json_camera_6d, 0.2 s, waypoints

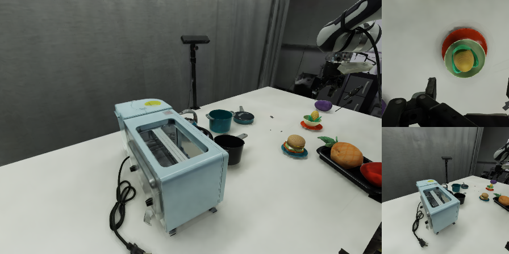R 621 -139 887, 1 85 53, -97 14 -21, 84. Camera 484, -1 -87 -50
{"arm": {"position": [0.621, -0.139, 0.887], "rotation": [0.255, 0.510, -0.822, -0.967, 0.143, -0.211], "gripper": 0.084}}

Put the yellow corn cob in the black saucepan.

{"arm": {"position": [0.616, -0.128, 0.896], "rotation": [0.257, 0.491, -0.832, -0.966, 0.141, -0.215], "gripper": 0.083}}
